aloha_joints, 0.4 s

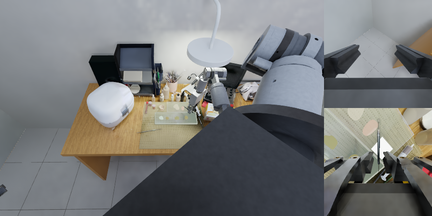R joints 100 -87 -33 -86 4 95 -43, 455 -613 21, 10 1 -99, 8 -100 0, 23. L joints 77 97 -98 -80 11 44 -17, 695 469 83, 73 -1 -68, 1 -100 2, 74. Torso joints 59. Base. Head -40 52. Camera 94 -39 873, 47 -40 -79, -65 -76 0
[1.351, 1.687, -1.713, -1.404, 0.192, 0.773, -0.300, 1.00, 1.741, -1.524, -0.568, -1.505, 0.067, 1.655, -0.751, 0.30, 0.059, 0.000, 0.000, 0.000, -0.705, 0.907]

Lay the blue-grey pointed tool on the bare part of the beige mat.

[1.351, 1.687, -1.713, -1.404, 0.192, 0.773, -0.300, 1.00, 1.741, -1.524, -0.568, -1.507, 0.069, 1.658, -0.751, 0.00, 0.059, 0.000, 0.000, 0.000, -0.704, 0.908]
